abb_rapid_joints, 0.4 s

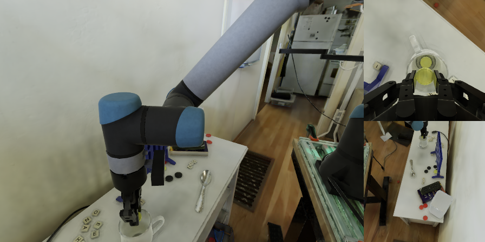R joints -163 -55 104 -138 -90 172, 537 303 128, -1 0 -100, -42 91 0, 29. Camera 323 548 525, 32 -85 -42, -93 -36 1
MoveAbsJ [-163.2,-55.1,103.8,-138.5,-89.9,171.9], vmax, fine, tool0;
g_MoveTo 28.8;

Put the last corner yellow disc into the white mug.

MoveAbsJ [-162.9,-55.1,103.7,-138.5,-89.8,172.1], vmax, fine, tool0;
g_MoveTo 0.1;
